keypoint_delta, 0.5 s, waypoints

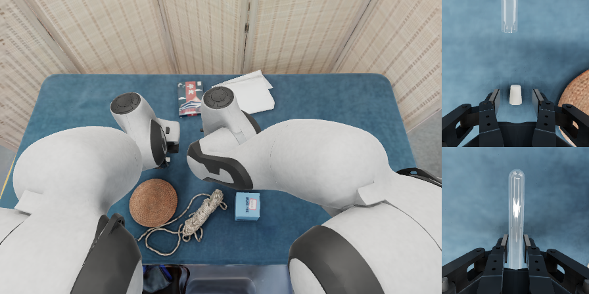R -8 813 327, 0 100 -1, 1 -1 -100, 19. L -194 819 315, 7 100 -1, 2 -1 -100, 44. Camera 858, -1 92 39, 100 1 0

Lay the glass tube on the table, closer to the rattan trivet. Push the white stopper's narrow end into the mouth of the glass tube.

R456506494500500483500500519 L458504499561489508562488499
